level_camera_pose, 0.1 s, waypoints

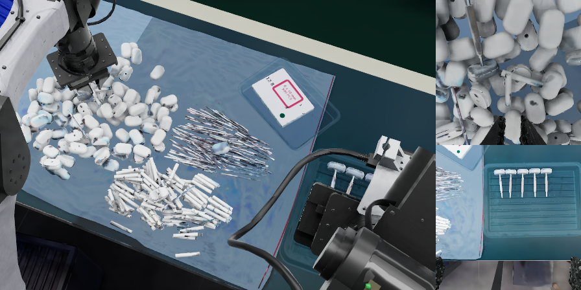R 166 578 157, 19 88 44, 92 -1 -38, 94. L -224 809 477, -1 100 1, 88 0 47, 15. Camera 890, 0 91 41, 100 0 0
R541644289519588544592499462094 L444702369499600501588500547015

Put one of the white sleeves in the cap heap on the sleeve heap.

L444705368500600498588501548014
